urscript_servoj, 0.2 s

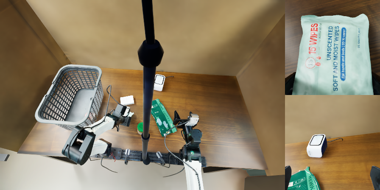R joints 1 2 0 -1 -6 11, 246 -229 190, 99 12 -5, 11 -98 -19, 102. L joints -20 70 25 -19 -1 -6, 236 163 40, 42 -14 -90, -27 -96 3, 77. Camera -147 15 979, 54 3 -84, 8 -100 1
servoj([0.0132, 0.0328, 0.0029, -0.0230, -0.1113, 0.1844]) # right
rq_move(0) # right
servoj([-0.3541, 1.2263, 0.4329, -0.3361, -0.0187, -0.1033]) # left
rq_move(63) # left

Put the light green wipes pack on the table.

servoj([-0.3482, 1.2632, 0.4149, -0.2308, -0.0659, -0.1115]) # left
rq_move(71) # left
